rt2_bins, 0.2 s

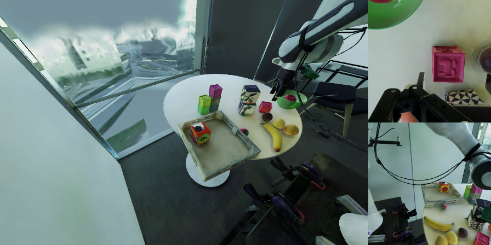R 531 -317 111, -2 1 -100, -59 81 2, 80. Camera 311 446 516, 59 -37 -72, -54 -84 -1

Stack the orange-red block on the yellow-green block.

0 128 128 127 128 129 129 21
